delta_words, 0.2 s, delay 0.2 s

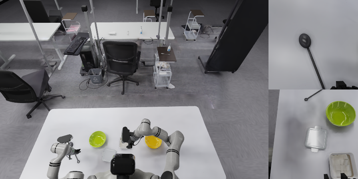R -41 1043 348, -34 94 -1, -1 0 100, 30. L -453 1154 316, -3 98 20, 96 -3 29, 0. Camera 1248, 1 76 65, 100 -1 0

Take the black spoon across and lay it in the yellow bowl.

R open 1 L left 14 down 19 near 3 tipnear 3 ccw 7 tipright 1 open 20
